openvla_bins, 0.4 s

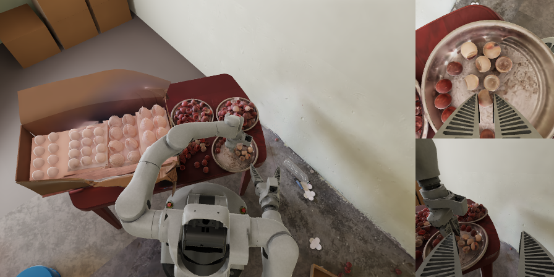R 276 138 1228, 8 -63 77, 100 9 -2, 119. L 146 60 1466, 8 40 91, -32 88 -36, 26. Camera 1328, 2 -50 -87

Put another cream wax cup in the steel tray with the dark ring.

128 128 128 128 128 128 253 127 125 120 127 128 129 87
